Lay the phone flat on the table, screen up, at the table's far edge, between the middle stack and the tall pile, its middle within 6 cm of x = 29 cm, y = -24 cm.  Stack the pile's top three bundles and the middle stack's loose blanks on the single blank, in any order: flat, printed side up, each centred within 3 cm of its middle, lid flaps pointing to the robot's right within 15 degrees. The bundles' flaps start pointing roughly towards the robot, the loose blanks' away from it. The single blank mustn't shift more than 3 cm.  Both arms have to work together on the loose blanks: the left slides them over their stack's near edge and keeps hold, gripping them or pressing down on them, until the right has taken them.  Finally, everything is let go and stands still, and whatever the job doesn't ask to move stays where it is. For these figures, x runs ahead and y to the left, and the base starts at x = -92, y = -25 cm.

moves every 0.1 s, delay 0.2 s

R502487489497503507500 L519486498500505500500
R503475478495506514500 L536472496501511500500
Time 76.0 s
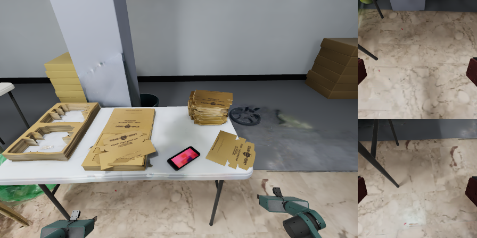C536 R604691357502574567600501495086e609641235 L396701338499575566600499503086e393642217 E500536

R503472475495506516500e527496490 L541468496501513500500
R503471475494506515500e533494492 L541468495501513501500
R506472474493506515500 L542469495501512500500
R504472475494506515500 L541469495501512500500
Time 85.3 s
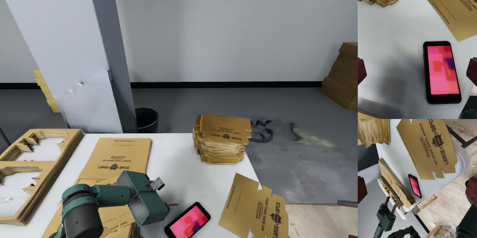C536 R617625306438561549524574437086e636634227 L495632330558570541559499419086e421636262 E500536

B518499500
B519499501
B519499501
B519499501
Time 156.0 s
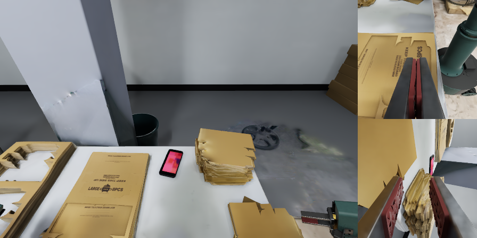C536 R597640315416536540466407514015e668600216 L403624287584555502503500400000e354625226 E500536

R488476511502516508489
R493487506501509504500
R498498501
hold
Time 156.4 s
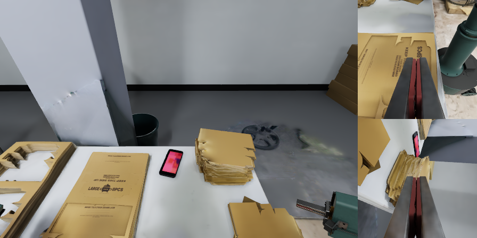C536 R592630319422527557479404517000e669598209 L403624287584555502503500400000e354625226 E500536

hold
hold
R500500503502501501500e497505500
R499497514505504502500e493513501
R499494527508509504500e487523504
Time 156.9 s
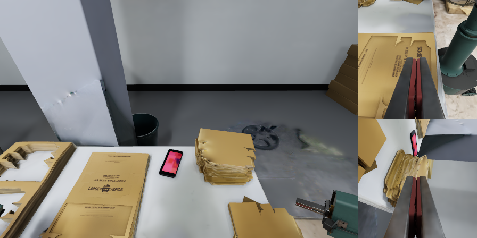C536 R592630319423527558479404516000e667599209 L403624287584555502503500400000e354625226 E500536

R499491538512513506500e480532507
R501490547513517508500e472539511
R501491551513520508500e465544514
R501493553512523508500e456546518
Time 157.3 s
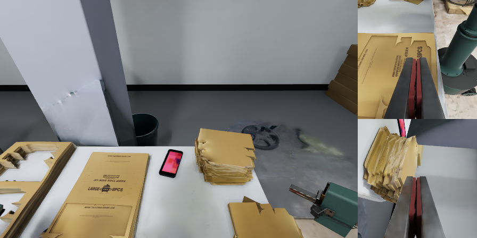C536 R593627335434510575488401503000e659611212 L403624287584555502503500400000e354625226 E500536

R500498553509524508500e450545521
R495505550504525507500e443541525
R488510545500524506500e438536527
R479515539496521504500e433530528
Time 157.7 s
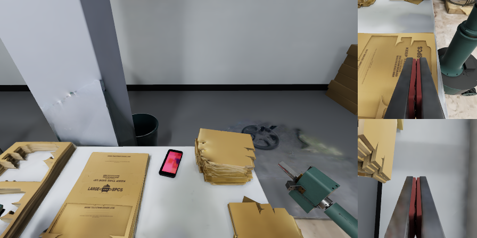C536 R594627358466494594497400492000e638629221 L403624287584555502503500400000e354625226 E500536

R468518532492518505500e433521528
R458519526489515504500e434514527
R451518519488510502500e437507525
R448515512488506502500e443501521
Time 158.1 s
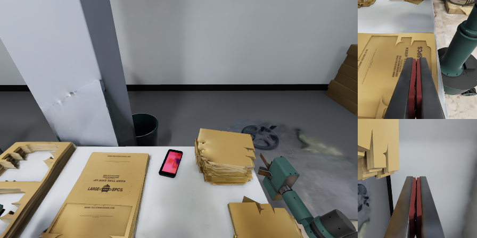C536 R582634373495503600499400503000e612639232 L403624287584555502503500400000e354625226 E500536

R448511506488503500500e449498517
R453507502489501500500e459495513
R465504500492500500500e471495509
R479502499496500500500e484497505
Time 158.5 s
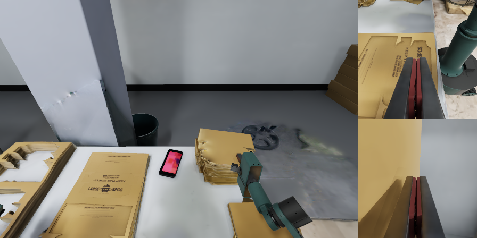C536 R561640376501521598500402521000e591640240 L403624287584555502503500400000e354625226 E500536

R492501499e494499502
hold
hold
hold
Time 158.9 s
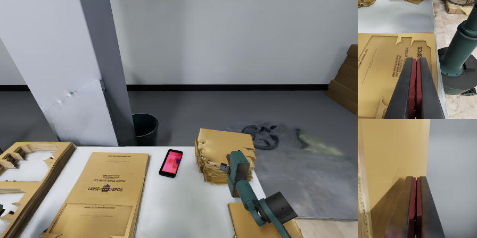C536 R554640375500524597500403524000e585639241 L403624287584555502503500400000e354625226 E500536

hold
R500504501
R499509501
R499510501
R500509500
R500507496
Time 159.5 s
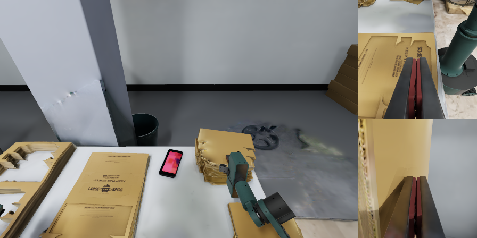C536 R554642376500524597500403524000e585639241 L403624287584555502503500400000e354625226 E500536

R500505492
R499504490
R499502489
R500502489
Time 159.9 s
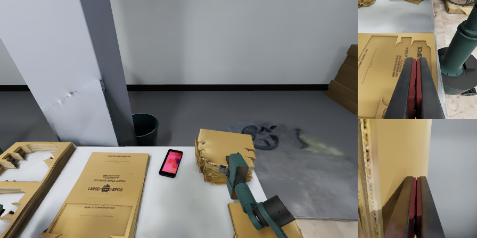C536 R554643375500522598500402522000e584639239 L403624287584555502503500400000e354625226 E500536

R499503489
R499503488
R499502488
R499495492
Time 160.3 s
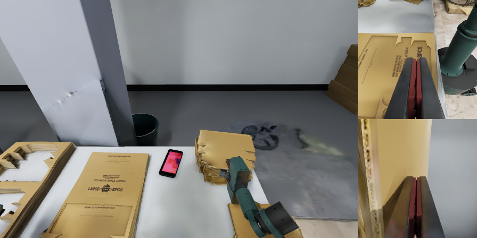C536 R553643369500522598500402522000e584640235 L403624287584555502503500400000e354625226 E500536

R499489494499501500500
R498493492500504500500
R496498489501505500500
R495500488501505500500
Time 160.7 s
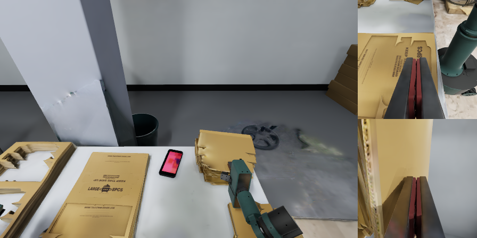C536 R554641366503523597501403523000e581639231 L403624287584555502503500400000e354625226 E500536

R495501488500505500500
R495501488500505500500
R496500489501505500500
R496500489501505499500
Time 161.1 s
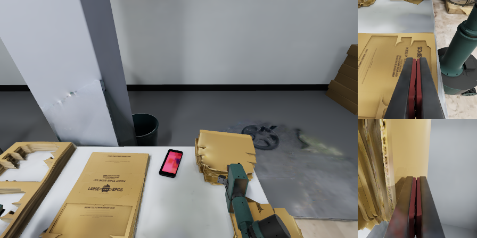C536 R551641360511523597503403523000e573638225 L403624287584555502503500400000e354625226 E500536

R495501488500505500500
R497503491501504500514
R498506494501502499509
R499509497501501499516
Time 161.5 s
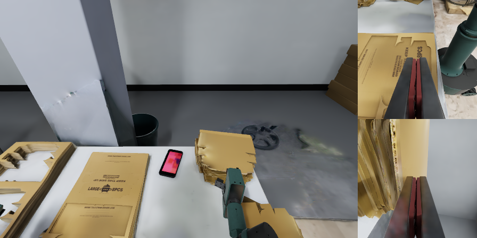C536 R550641356518521596504402521007e568636221 L403624287584555502503500400000e354625226 E500536

R499510500501500500513
R500508503501500500512
R501506505501500500507
R502503509
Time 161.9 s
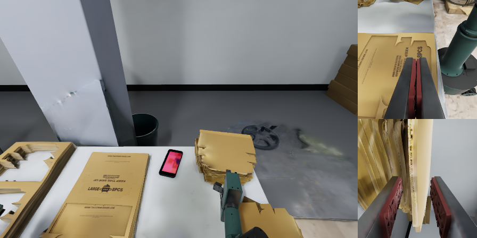C536 R549645355519520596504402520026e568636221 L403624287584555502503500400000e354625226 E500536

R503501512
R503500512
R502500512
R502500512
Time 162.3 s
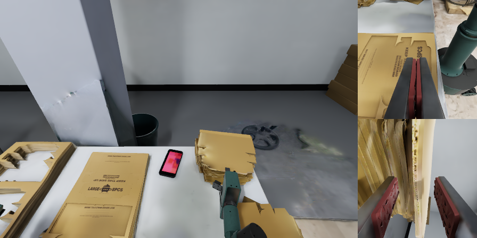C536 R550646360518520596504402519030e569636225 L403624287584555502503500400000e354625226 E500536

R502500512
R502497508504500499482
R501494502509500498482
R500497500506500498481
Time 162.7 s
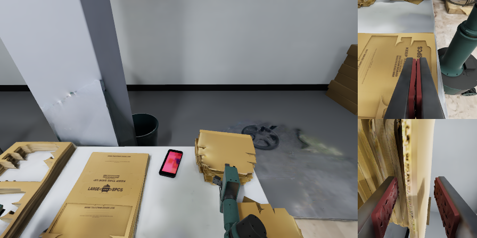C536 R551646364518518597504402518025e569636228 L403624287584555502503500400000e354625226 E500536

R500500500501500499486
R500501500500500500490
R500500500500500500490
R500500500500500500490
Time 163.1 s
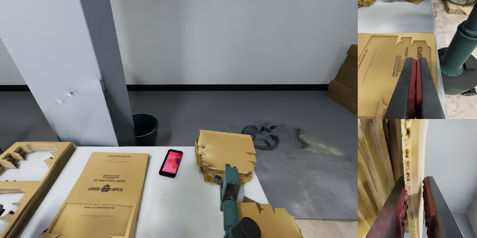C536 R551645365519512597502401511011e571637229 L403624287584555502503500400000e354625226 E500536

R500490498506498499490
R501479496512497498490
R505479487508490498492
R508481478502484499492
R509482474500483500492
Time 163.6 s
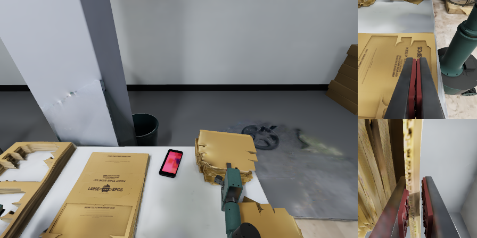C536 R551638362511501599500400501008e579638225 L403624287584555503503500400000e354625226 E500536

R508482474500482500492
R508481475500482501492
R510482475500482500492
R508482474500482500492
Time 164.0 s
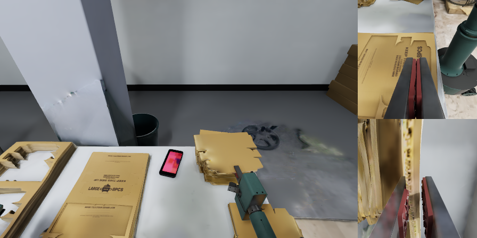C536 R555630351484502599501400502009e602639217 L403624287584555502503500400000e354625226 E500536

R509481475500482499492
R510481475500482499492
R510482475500483499492
R505490486500490499492
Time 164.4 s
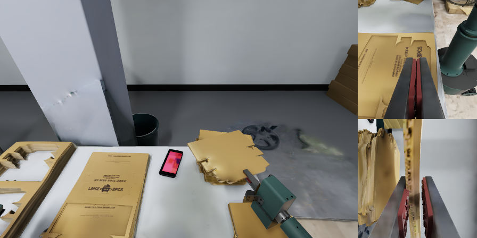C536 R558622339458502591500400502009e633632219 L403624287584555502503500400000e354625226 E500536

R502497497e512492503
hold
hold
hold
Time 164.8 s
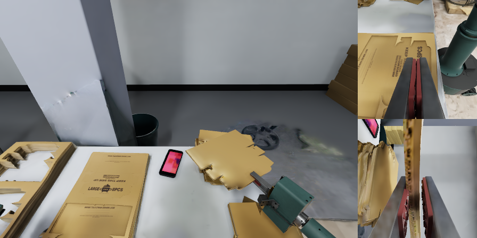C536 R560620336450502587499400502009e646625221 L403624287584555502503500400000e354625226 E500536

hold
R500500500e498501499
R498500501502498500492e500500500
R497501501503496499492e503498503
R496502501504494498492e505496505
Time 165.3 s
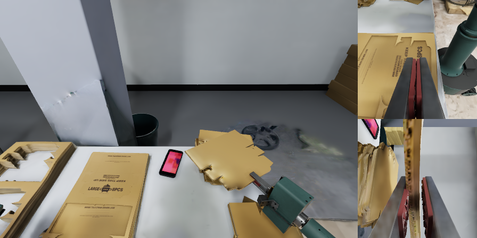C536 R559620336449502586499400502009e646624221 L403624287584555502503500400000e354625226 E500536

R495503501504492498492e507494507
R495504499505490497492e509493508
R496506498505488497492e510492509
R497509496505486496492e511490510
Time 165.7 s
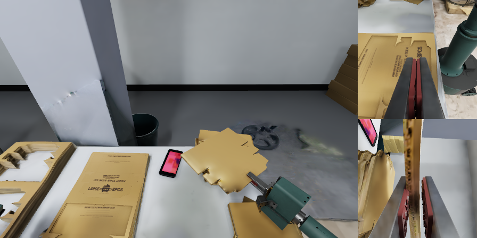C536 R557620336440498580497400495008e649623224 L403624287584555502503500400000e354625226 E500536

R500511494504485495492e512489511
R504514492503485495492e513488510
R508517489503484493492e513487509
R513518487500484494492e513486509
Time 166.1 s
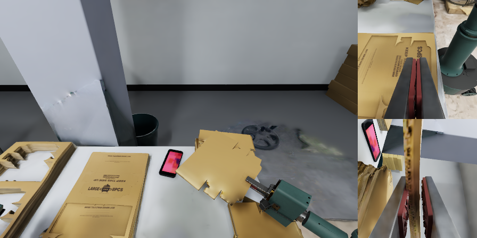C536 R557626333422498563492401487008e654617228 L403624287584555502503500400000e354625226 E500536

R518520484499484493492e513485508
R523520482498484493492e512485508
R527520481496485493492e511485507
R531518480495486493492e511485507
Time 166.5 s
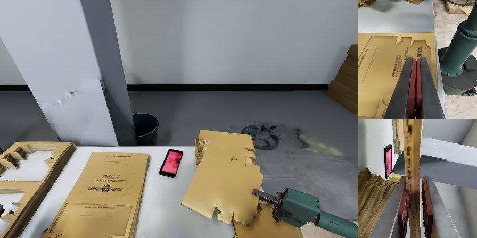C536 R564634326409507541486402486008e660611232 L403624287584555502503500400000e354625226 E500536

R535517479494486493492e510485506
R537514479493487493492e509486505
R536510480493489493492e508487503
R535508480493491494492e508488502
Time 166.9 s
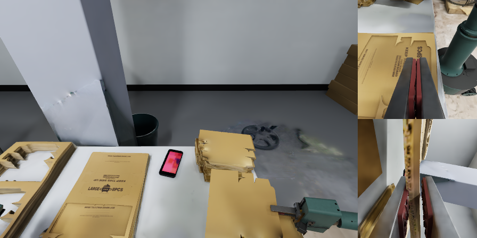C536 R579642316404520519478403492008e664605235 L403624287584555502503500400000e354625226 E500536

R532505482494493496492e507489501
R528503484494494497492e505491501
R523501487495495497492e504493501
R517500491497496498492e503495501
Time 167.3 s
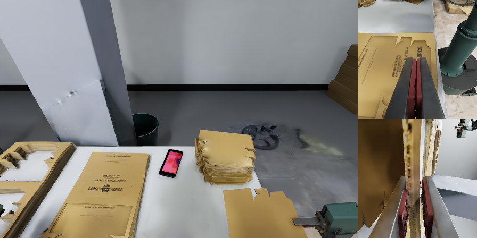C536 R593645307404529505471404499009e667600235 L403624287584555502503500400000e354625226 E500536

R509499495e502497500
R502499498e501499499
hold
hold
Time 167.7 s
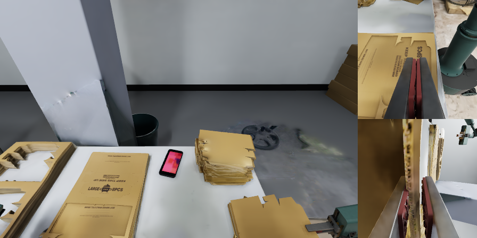C536 R598645305405532501468405501009e668598236 L403624287584555502503500400000e354625226 E500536

hold
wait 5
R500504504499500500492
R500508508
R499510508
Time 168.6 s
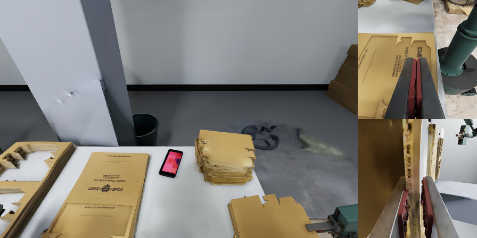C536 R598645305405531500469405501009e668599237 L403624287584555502503500400000e354625226 E500536

R499510508499500499492
R500511505499500495514
R500513502500500492506
R501513501500500490515
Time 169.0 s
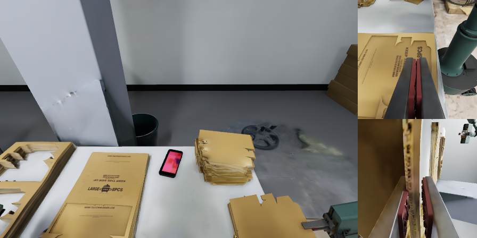C536 R598648308405533501467405501012e666600239 L403624287584555502503500400000e354625226 E500536

R501513500500500489513
R502513500500500489522
R503512500500500489516
R506508500500500492508
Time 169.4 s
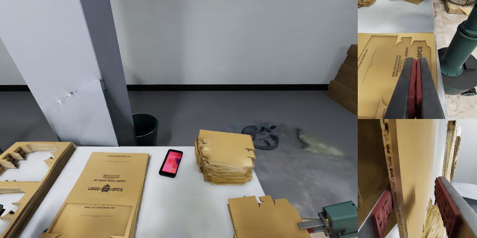C536 R598654309411546500454411502036e667598239 L403624287584555502503500400000e354625226 E500536

R509505500500500496500
R511503500
R512501500
R513500501
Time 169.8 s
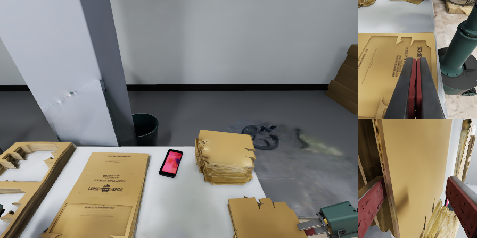C536 R601657308416555500445416501050e669596239 L403624287584555502503500400000e354625226 E500536

R513500501
R515483500
R517466500
R519456501
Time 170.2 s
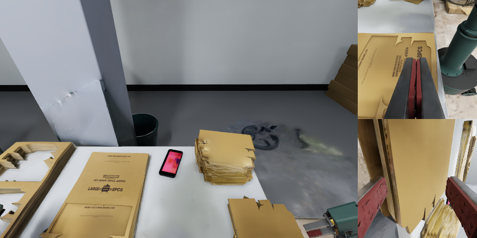C536 R607654308416555500445416502050e670594239 L403624287584555502503500400000e354625226 E500536

R520451500
R512472501
R503495501
hold
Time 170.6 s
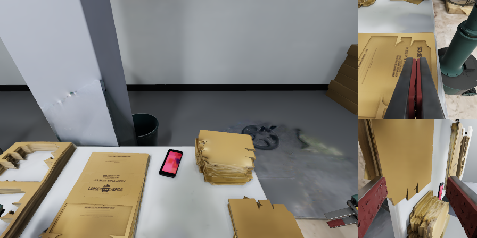C536 R615635309416554501446416501050e673588237 L403624287584555502503500400000e354625226 E500536

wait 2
L500501500500500500540
L500501500500500500540
L500500500500500500540
L500500500500500500540
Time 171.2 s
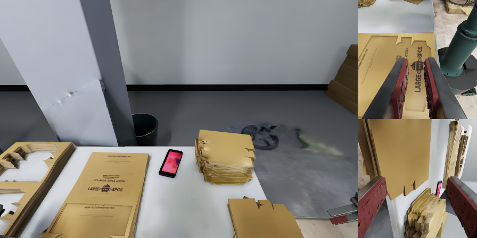C536 R614636309416554501446416501050e673587237 L403624287584555502503500400022e354625226 E500536

L500500500500500500538
L500500500500500500521
hold
hold
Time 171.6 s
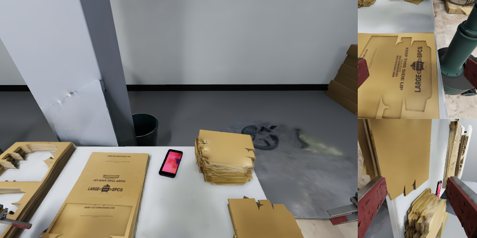C536 R614636309416554501446416501050e673587237 L403624287584555502503500400086e354625226 E500536

hold
hold
hold
hold
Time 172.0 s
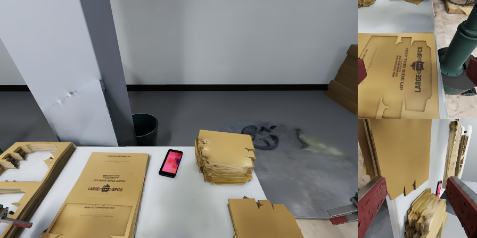C536 R614636309416554501446416501050e673587237 L403624287584555502503500400086e354625226 E500536

hold
hold
hold
hold
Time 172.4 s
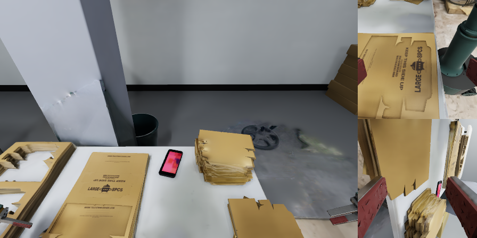C536 R614636309416555501446416501050e673587237 L403624287584555502503500400086e354625226 E500536

hold
hold
hold
hold
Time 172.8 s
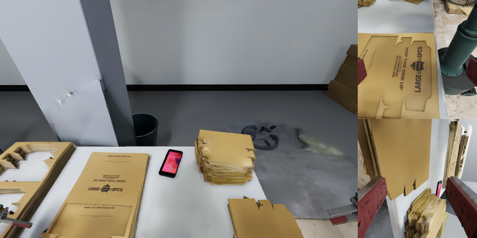C536 R614636309416555501446416501050e673587237 L403624287584555502503500400086e354625226 E500536

done
